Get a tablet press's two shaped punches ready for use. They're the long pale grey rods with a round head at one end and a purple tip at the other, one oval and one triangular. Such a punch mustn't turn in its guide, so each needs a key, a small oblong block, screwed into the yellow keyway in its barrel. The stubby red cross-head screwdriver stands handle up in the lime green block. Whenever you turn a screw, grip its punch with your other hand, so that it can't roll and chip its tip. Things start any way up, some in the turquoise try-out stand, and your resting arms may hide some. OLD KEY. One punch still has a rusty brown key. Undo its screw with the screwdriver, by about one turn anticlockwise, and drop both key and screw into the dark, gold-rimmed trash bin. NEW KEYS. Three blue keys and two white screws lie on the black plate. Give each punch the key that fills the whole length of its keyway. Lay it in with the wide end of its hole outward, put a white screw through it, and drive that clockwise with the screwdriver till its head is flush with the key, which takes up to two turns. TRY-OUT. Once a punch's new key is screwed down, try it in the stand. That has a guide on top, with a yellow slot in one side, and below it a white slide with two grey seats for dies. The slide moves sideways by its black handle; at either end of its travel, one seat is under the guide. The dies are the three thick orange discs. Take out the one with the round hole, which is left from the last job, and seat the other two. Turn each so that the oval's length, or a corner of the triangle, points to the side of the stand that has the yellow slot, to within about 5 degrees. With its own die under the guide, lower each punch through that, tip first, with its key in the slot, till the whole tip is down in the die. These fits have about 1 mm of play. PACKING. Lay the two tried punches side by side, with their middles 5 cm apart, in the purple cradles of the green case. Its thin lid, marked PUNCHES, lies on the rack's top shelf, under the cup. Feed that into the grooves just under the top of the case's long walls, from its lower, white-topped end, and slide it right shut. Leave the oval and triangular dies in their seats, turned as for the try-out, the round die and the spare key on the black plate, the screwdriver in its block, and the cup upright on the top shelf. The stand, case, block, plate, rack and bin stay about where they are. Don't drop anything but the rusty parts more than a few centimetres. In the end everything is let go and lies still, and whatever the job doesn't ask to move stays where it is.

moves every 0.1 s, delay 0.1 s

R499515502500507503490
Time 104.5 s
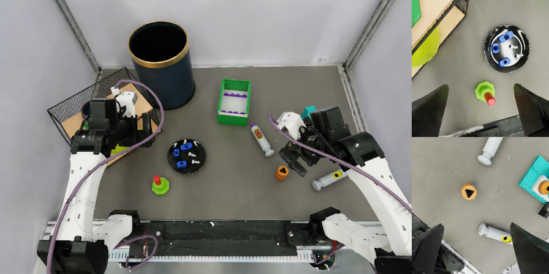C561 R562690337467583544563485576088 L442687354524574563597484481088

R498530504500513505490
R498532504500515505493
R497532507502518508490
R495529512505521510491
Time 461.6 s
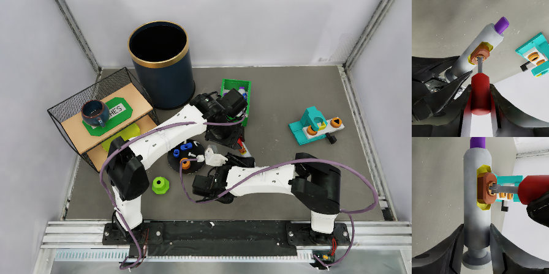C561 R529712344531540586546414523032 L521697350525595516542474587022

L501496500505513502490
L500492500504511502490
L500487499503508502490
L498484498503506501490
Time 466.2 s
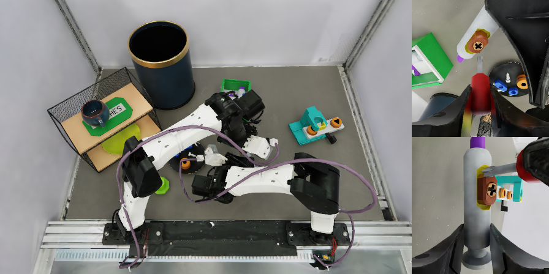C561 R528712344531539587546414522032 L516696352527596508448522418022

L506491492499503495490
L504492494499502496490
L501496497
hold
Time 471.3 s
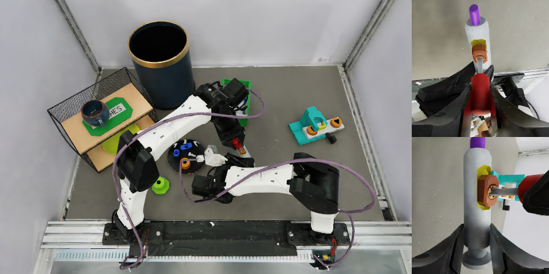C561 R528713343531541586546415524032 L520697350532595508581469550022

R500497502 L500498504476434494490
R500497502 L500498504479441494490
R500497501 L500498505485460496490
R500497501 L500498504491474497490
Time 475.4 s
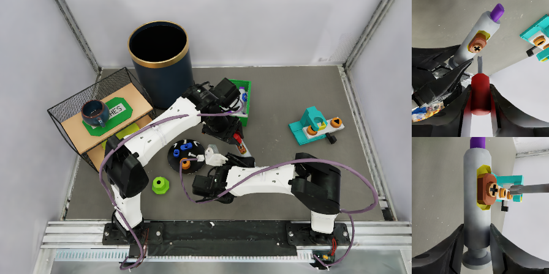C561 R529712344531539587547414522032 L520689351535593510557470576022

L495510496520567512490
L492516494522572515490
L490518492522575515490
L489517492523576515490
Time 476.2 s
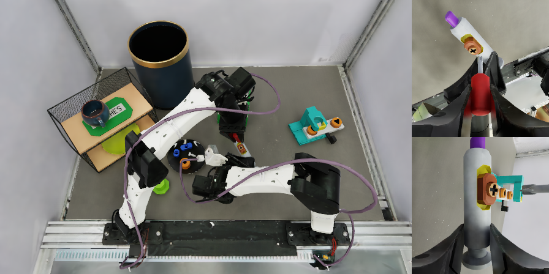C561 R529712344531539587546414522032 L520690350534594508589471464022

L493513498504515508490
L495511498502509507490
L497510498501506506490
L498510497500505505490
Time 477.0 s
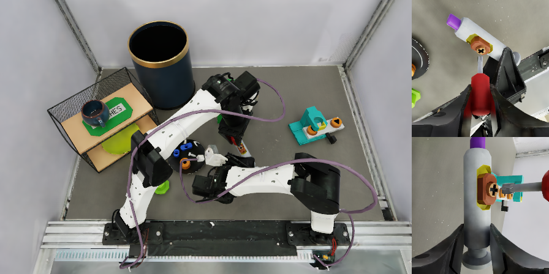C561 R529712344531539587546414522032 L519693350529596507585478452022

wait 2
L501502500
L503504500
L504506500
L505507501
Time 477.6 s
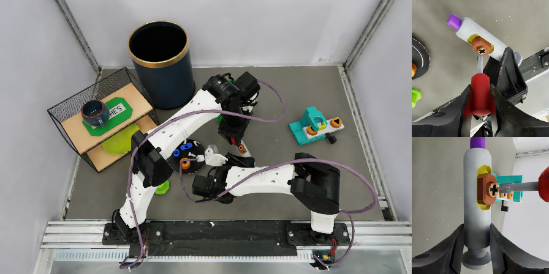C561 R529712344531539587546414522032 L518694350528596506585479452022

L506507502
L507507502
L506505503
L505504502
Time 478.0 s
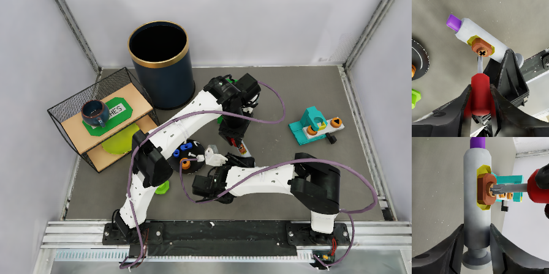C561 R529712344531539587546414522032 L519695350527596506585479451022

L505502502
L504501502
L504501502
L504501502
L504501502
L504501502
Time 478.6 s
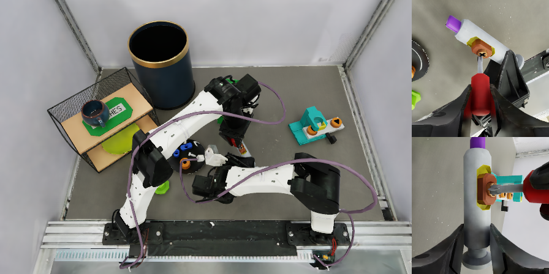C561 R529713344531539587546414522032 L519696350527596506585479451022

L504500502
L504500501
R499498500 L503500501
R499498500 L503500501
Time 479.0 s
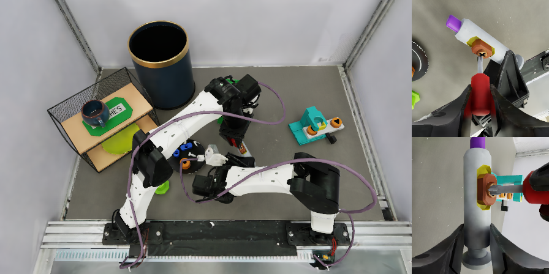C561 R529713344532539586546414522032 L519696350527596506585479452022

R499498500 L503499501
R499498500 L503499501
R499498500 L503499501
R499498500 L503499501
R499498500 L502499502
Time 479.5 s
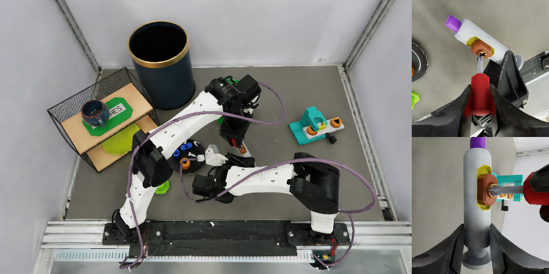C561 R529713344532539586546414522032 L520696350528596506585478452022

R499498500 L501500502
R499498500
R499498500
R499498500
R499498500
R499498500
R499498500 L503498503499496499490
R499498500 L506496505497492499490
R499498500 L506495505498493499490
R499498500 L504495504498495500490
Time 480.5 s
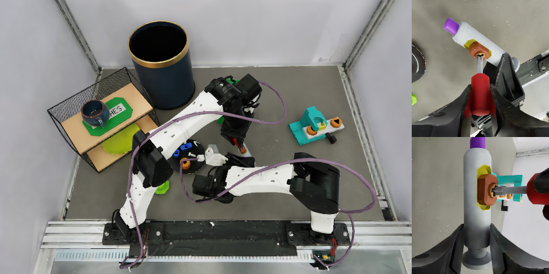C561 R529712344532538587545414521032 L522694352531595509586476455022

L499498501497497502490
L495499499496498503490
R499502499 L492500497496498504490
R500503499 L489500494495499505490
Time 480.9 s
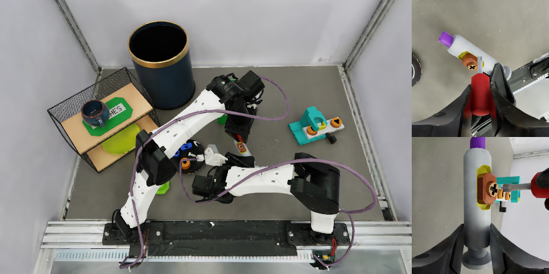C561 R528711344531537588546414520032 L524694353533594510586475456022

R501504499 L488499494495499505490
R501504499 L488499494495499505490
R501503499 L487502492495499505490
R501503499 L486506490495499506490
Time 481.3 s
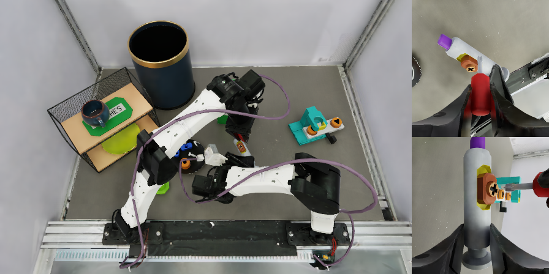C561 R528711344531537588546414520032 L525693354533594511586474457022

R501503498 L487508489495500505490
R501503499 L487510490495500505490
R501503499 L488505492496500504490
R501503499 L490499493
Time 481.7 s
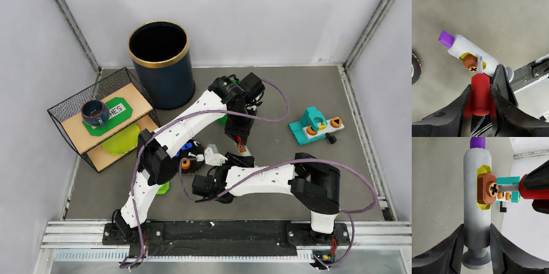C561 R528712344531538587546414521032 L524697353530595508587476458022

L491496493
L491496493
L491496493
L490495493
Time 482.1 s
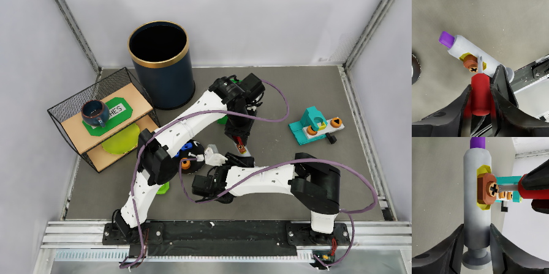C561 R528712344531539587547414521032 L524697353530595508587476458022

L491496493
L491495493
L492495493
L494497494
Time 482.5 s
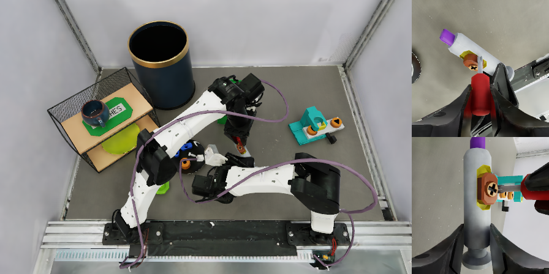C561 R528712344531539587547414522032 L523696352530595508587476458022

L495500495
L496502497
L497502497
L497502498
L498502498
L498502498
L498502498
L498502498
L498502498
L498502499
L498502499
L498502499
L498502499
L498502499
L497498498
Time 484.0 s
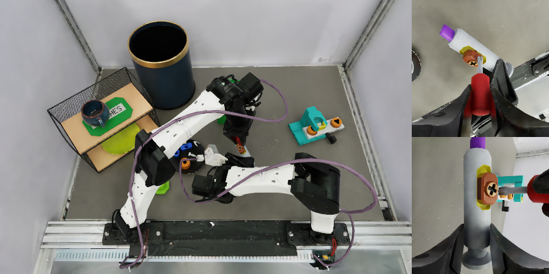C561 R528712344531539587547414522032 L522695351530595507587475458022

L496493498
L494489498
L495488500
L506490509504500496490
L512495514506500494490
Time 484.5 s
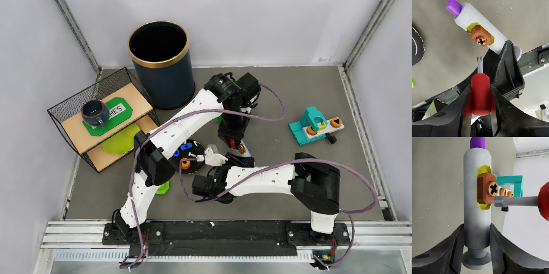C561 R528712344531539587546414522032 L516692346523597501589480459022

L516498516506500494490
L518499517507500493490
L517500517507500493490
L515503517507500492490
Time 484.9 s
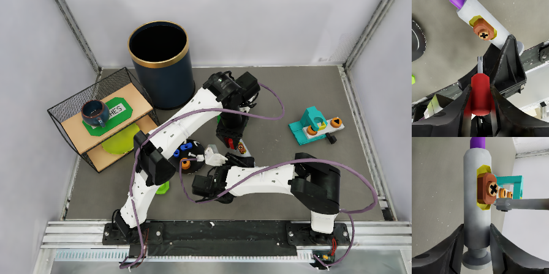C561 R528712344531539587546414522032 L516691346522598500589480459022

L513505517507499493490
L511506517507499493490
L513499516508499491490
L515493516510500490490
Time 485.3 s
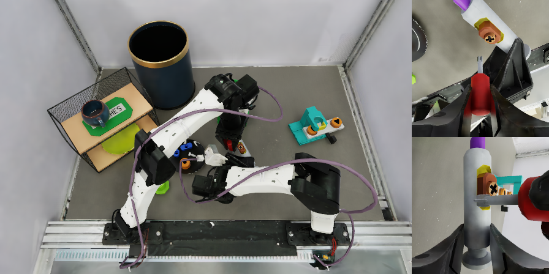C561 R528712344531539587546414522032 L514696346519598498590482460022

L516488516510500489490
L516486516510500489490
L516487515510500489490
L516488515510500490490
